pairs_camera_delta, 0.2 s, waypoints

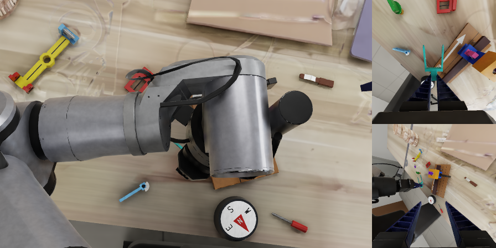R 271 -61 648, -76 14 63, 60 -22 77, 64. L 32 46 743, -11 16 98, 64 -74 20, 15. Camera 847, 12 -16 -98

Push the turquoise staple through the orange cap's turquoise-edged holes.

R: position x=+1 y=+0 z=+1 rotation rx=-0.1 ry=+0.0 rz=+0.2 grip=+1 | L: position x=+94 y=+2 z=+11 rotation rx=-3.2 ry=+5.2 rz=+30.5 grip=-15
